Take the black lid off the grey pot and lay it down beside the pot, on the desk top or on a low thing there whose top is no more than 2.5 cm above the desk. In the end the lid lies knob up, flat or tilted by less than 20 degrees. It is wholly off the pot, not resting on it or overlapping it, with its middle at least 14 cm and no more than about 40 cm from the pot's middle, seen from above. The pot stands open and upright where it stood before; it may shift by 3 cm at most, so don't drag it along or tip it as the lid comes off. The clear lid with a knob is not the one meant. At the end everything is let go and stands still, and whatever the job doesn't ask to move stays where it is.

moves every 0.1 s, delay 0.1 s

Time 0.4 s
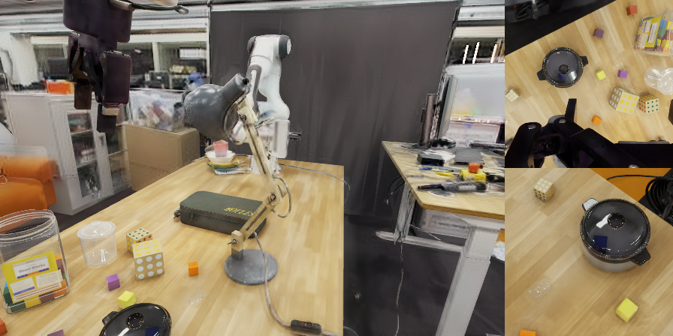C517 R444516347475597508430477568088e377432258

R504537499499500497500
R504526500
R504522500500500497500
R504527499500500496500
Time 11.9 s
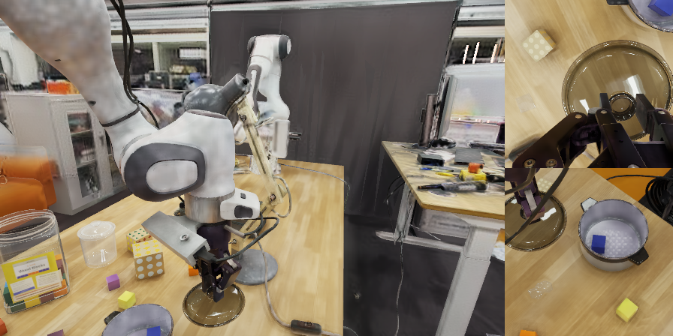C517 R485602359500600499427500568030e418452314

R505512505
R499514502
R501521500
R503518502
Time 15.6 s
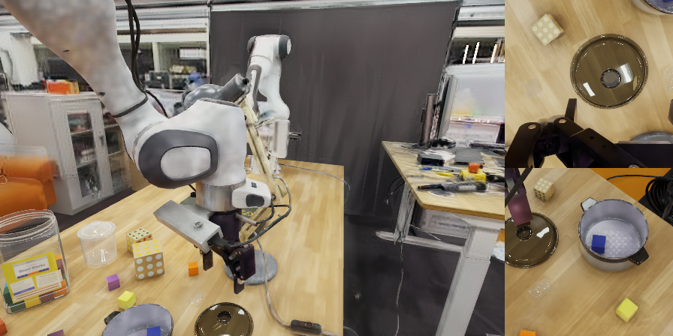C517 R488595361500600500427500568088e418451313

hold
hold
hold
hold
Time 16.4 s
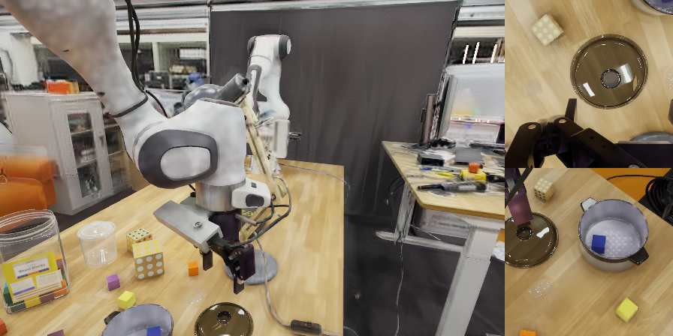C517 R488595361500600500427500568088e417451313

done
